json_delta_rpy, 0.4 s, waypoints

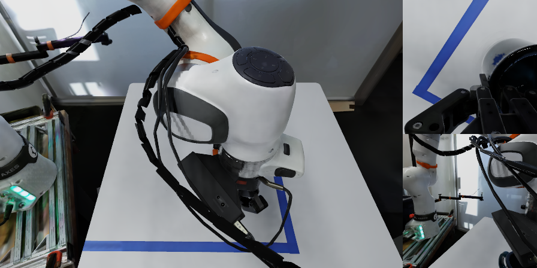R 472 -304 129, 1 -3 -100, -19 98 -3, 12. Camera 319 -480 631, 24 58 -78, 93 -37 0

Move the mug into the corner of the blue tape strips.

{"arm": {"position": {"x": 62.3, "y": -30.6, "z": -7.4}, "rotation": {"roll": 1.9, "pitch": 0.7, "yaw": 18.4}, "grip": 0.00}}
